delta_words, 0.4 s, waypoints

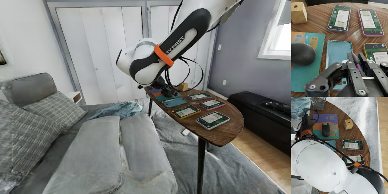R 145 248 560, 74 61 28, 37 -2 -93, 18. Camera 327, -2 42 91, 100 5 0

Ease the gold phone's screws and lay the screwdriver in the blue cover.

R left 2 down 11 away 20 tipaway 5 cw 1 tipright 10 close 17
